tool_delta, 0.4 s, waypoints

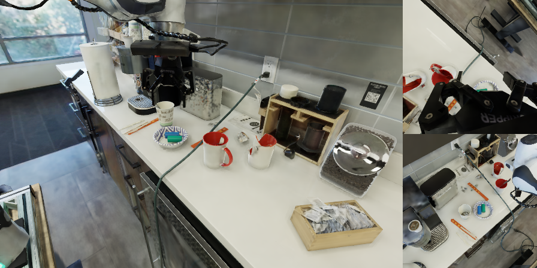R -90 259 554, -2 99 -17, -99 1 15, 88. Camera 515, 1 54 84, 100 -1 0

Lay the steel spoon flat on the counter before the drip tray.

R447340551508505454500
